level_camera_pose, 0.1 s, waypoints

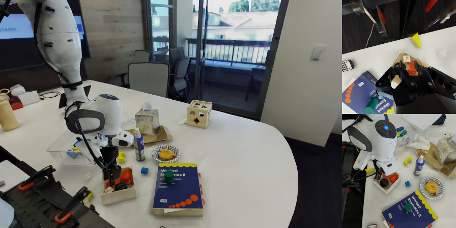R -259 554 533, -12 98 -17, -71 3 70, 44. Camera 638, -1 44 90, 100 2 0
R435639383488598483429503570044

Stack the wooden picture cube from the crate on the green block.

R434646383485598483427501569044
